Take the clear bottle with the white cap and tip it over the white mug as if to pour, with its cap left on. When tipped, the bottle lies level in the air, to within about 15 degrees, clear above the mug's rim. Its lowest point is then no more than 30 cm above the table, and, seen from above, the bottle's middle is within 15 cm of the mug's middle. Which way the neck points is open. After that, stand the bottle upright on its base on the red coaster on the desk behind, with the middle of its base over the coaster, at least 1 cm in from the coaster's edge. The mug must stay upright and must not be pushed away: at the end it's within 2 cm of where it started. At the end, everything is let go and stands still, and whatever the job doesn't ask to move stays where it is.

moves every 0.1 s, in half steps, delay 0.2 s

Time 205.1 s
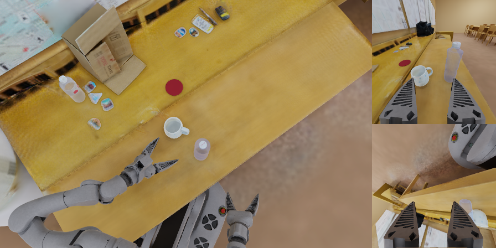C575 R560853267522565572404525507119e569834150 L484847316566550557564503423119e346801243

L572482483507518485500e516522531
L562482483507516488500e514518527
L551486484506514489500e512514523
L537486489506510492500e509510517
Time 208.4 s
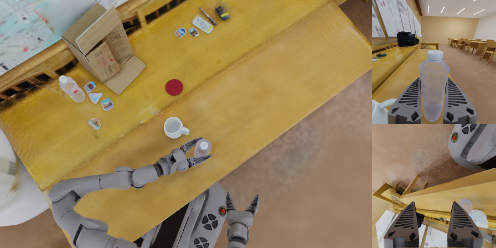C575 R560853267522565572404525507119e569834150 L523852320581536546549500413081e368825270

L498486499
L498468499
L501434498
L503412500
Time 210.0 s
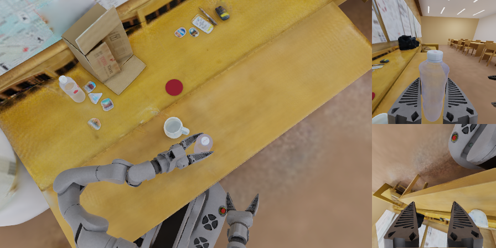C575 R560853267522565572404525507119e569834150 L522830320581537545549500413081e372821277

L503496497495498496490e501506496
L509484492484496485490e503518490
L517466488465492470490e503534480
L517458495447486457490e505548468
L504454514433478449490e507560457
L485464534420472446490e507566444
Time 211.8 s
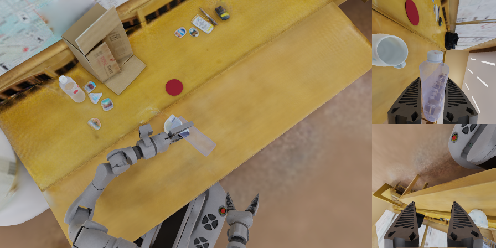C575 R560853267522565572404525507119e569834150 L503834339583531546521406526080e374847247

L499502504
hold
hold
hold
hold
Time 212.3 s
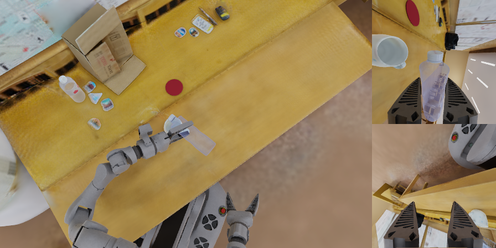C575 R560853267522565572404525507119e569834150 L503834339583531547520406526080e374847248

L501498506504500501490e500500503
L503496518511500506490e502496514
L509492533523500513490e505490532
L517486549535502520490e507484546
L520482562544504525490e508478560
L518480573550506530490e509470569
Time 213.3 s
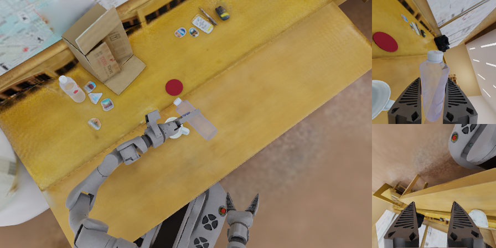C575 R560853267522565572404525507119e569834150 L509831361575530559550416479080e377838266

L476496607553502555490e506438566
L460498611547500556490e504434559
L443496613543498555490e503436551
L431494609536496552490e500440541
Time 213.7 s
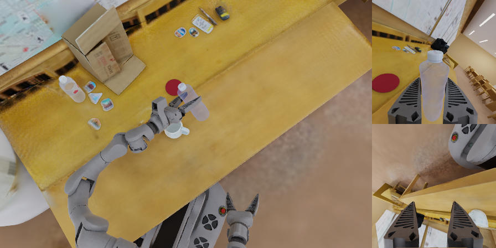C575 R560853267522565572404525507119e569834150 L506833381564533569575454453080e379827279

L425494596529494547490e501446534
L428490583523494539490e498454524
L440492562515494530490e499464517
L459492539509496517490e500478510
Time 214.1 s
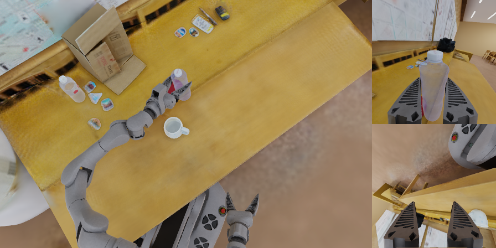C575 R560853267522565572404525507119e569834150 L492834400550536579586491449080e379817286

L482494516505498509490e499490504
L493500505
L495500503
L495500503
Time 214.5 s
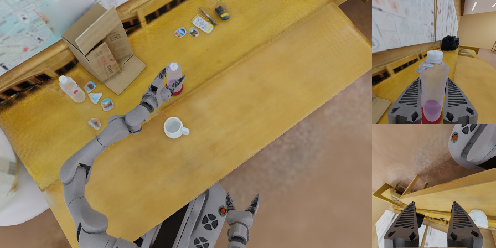C575 R560853267522565572404525507119e569834150 L488833405546537581587499451080e379814287

L494502501
L494502501
hold
hold
hold
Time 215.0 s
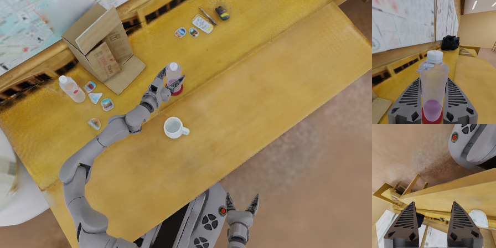C575 R560853267522565572404525507119e569834150 L487833405546537581587500451080e379814287

hold
L500510500
L500518500
L503522500
L503520500
L502516501
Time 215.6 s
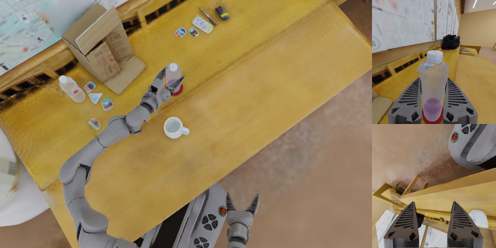C575 R560853267522565572404525507119e569834150 L487836405545537581587501451080e379814287

L502512501
L503506500
L503508500
L503508500498500499520
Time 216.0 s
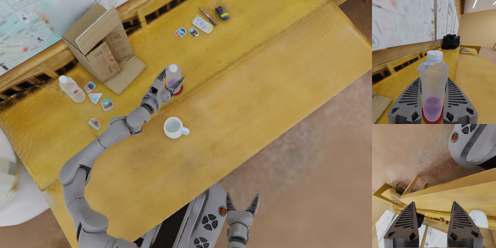C575 R560853267522565572404525507119e569834150 L487838405545537581587501451080e379815287

L503508500498500499520
L501508498498500499519
L504504498
L504500498
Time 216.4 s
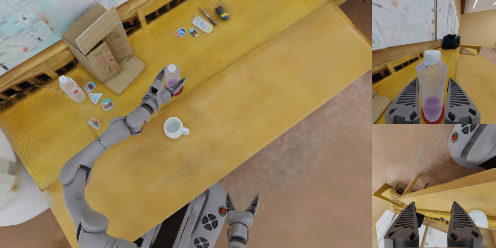C575 R560853267522565572404525507119e569834150 L487839405545537581587500451098e379815286

L504498498
hold
L491480480500500500521
L478462457500500500521
L463450437499502502512
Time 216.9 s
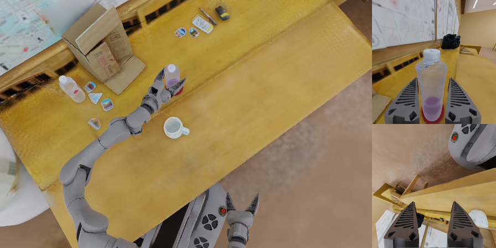C575 R560853267522565572404525507119e569834150 L487837404545536581587499451107e377815285

L458448425
L454446420
L457450419
L473478450
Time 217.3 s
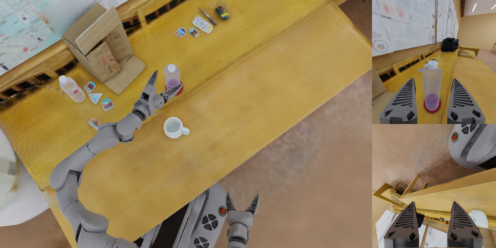C575 R560853267522565572404525507119e569834150 L479823391546536581587498451118e369811280

L491508483
L498510496
L500504497
L500502497
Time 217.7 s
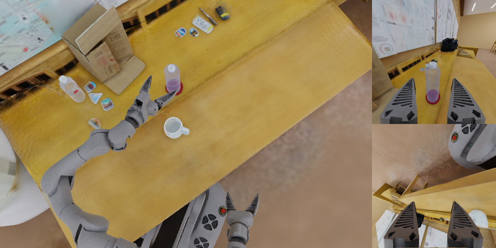C575 R560853267522565572404525507119e569834150 L475820385546537581587499451118e364808276

hold
hold
hold
hold
hold
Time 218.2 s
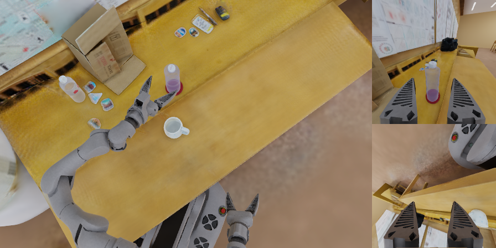C575 R560853267522565572404525507119e569834150 L475820385546537581587500451118e364808276

hold
hold
hold
hold
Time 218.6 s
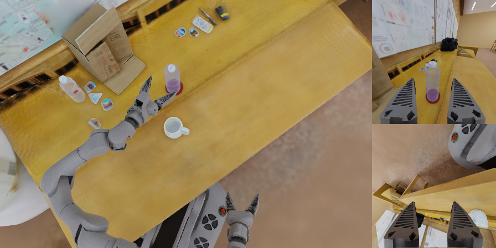C575 R560853267522565572404525507119e569834150 L475820385546537581587500451118e364808276

hold
hold
hold
hold
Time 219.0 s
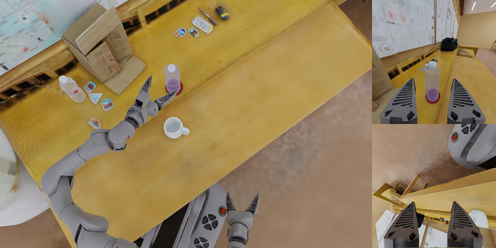C575 R560853267522565572404525507119e569834150 L475820385546537581587500451118e364808276

hold
hold
hold
hold
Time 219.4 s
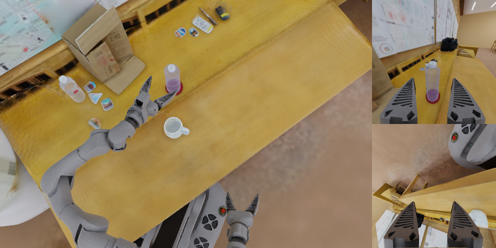C575 R560853267522565572404525507119e569834150 L475820385546537581587500451118e364808276

done
